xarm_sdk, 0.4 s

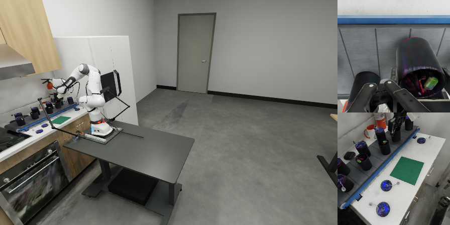R 628 -46 311, 36 5 -93, -2 100 4, 63. Camera -1264 1089 1081, 33 -83 -45, -93 -37 0
arm.set_servo_cartesian([627.6, -46.3, 311.1, 177.5, 21.0, -179.7])
arm.set_gripper_position(638)

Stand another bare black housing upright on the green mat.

arm.set_servo_cartesian([526.8, 22.9, 303.6, 179.7, 16.8, -178.9])
arm.set_gripper_position(234)
